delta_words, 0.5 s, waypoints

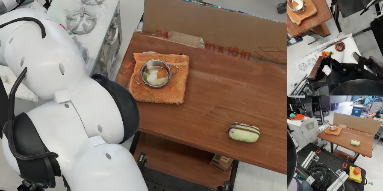R -334 874 553, 15 97 -19, -67 -4 -74, 86. Camera 1044, 0 90 44, 100 0 0

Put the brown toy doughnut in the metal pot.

R right 14 down 41 near 12 tipnear 2 ccw 10 tipleft 2
